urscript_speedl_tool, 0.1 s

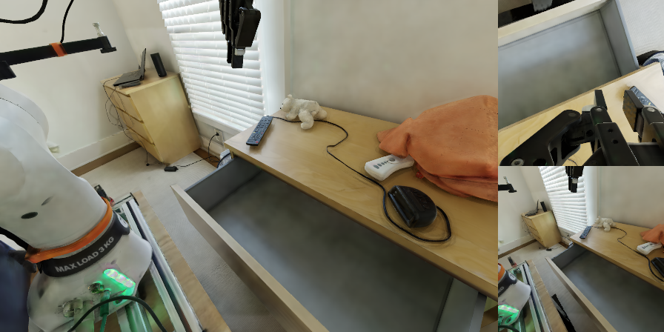R -38 82 436, -23 97 10, -36 -18 92, 24. Camera 420, -8 62 78, 99 13 0

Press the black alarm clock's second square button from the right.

speedl(in_tool([-0.107, -0.098, 0.019, 0.04, -0.12, 0.18]), a=5)
rq_move(255)
